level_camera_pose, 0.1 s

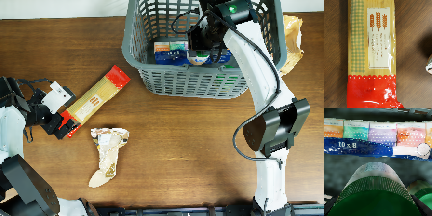R 113 693 453, -14 94 32, 99 10 14, 66. L -308 786 285, 33 87 37, 74 0 -67, 118. Camera 893, -1 93 36, 100 1 0
R528673363486594532599510514066 L423697321533587537574500433118

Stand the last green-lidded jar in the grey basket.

R527688361492597522599505515060 L423697321533587537574500433119
